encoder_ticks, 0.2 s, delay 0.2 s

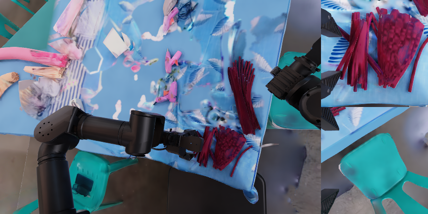R joints -85 -66 95 -106 -155 -2 -77, 486 -341 129, 18 -18 -97, -70 -71 -1, 106. L joints 90 151 74 -122 71 66 -7, 278 13 31, -3 -17 -99, -99 15 1, 66. Camera 289 -204 865, 17 41 -90, 7 -91 -41
1086,1302,3130,840,282,2021,1177,106,3076,3764,2885,664,2850,2803,1963,66

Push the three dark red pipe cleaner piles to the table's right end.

1086,1302,3130,840,282,2021,1177,107,2967,3649,2929,533,2905,2843,1909,108
